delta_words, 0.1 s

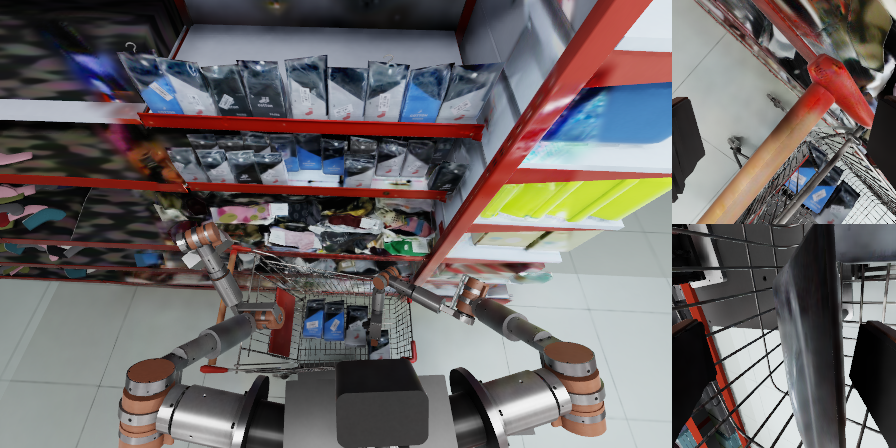R 162 1339 193, -1 82 -57, 18 56 81, 59. L -419 1008 431, -4 95 30, 76 -17 63, 72. Camera 1538, 0 88 48, 100 0 0

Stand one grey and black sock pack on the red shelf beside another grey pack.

R right 2 down 1 away 2 ccw 4 tipleft 2 close 15 L right 0 tipaway 0
